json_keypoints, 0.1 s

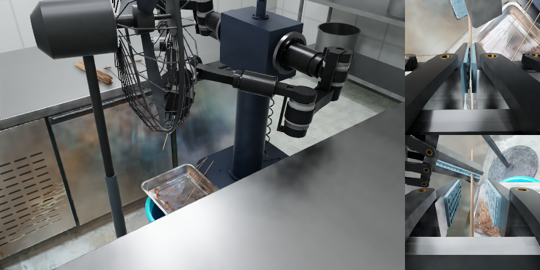R 416 -29 741, 40 68 -61, 30 -73 -62, 28. L 449 4 724, 9 -40 -91, -75 58 -33, 1. Camera 1024 1099 1522, -46 -69 -56, -83 56 0
{"right": {"points": [367.9, -110.8, 815.0, 408.9, -11.7, 756.0, 423.1, -46.7, 726.5]}, "left": {"points": [438.4, 52.0, 833.7, 441.1, 10.2, 720.7, 457.1, -2.2, 727.7]}}

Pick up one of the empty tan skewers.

{"right": {"points": [369.2, -112.8, 814.8, 410.1, -13.5, 756.0, 424.7, -49.3, 726.0]}, "left": {"points": [440.4, 50.5, 835.6, 442.6, 8.9, 722.6, 457.5, -2.8, 728.9]}}
